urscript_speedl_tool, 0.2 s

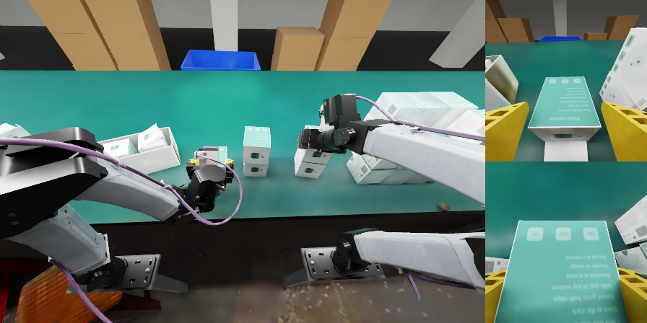R 269 402 426, 13 73 68, 99 -4 -15, 85. L -95 447 371, -1 22 97, 100 2 0, 93. Camera 548, 1 77 64, 100 -2 0

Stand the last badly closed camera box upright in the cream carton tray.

speedl(in_tool([-0.030, -0.003, 0.022, -0.04, -0.04, 0.02]), a=5) # right
rq_move(52) # right
speedl(in_tool([-0.039, 0.006, 0.014, -0.03, 0.08, -0.11]), a=5) # left
rq_move(0) # left
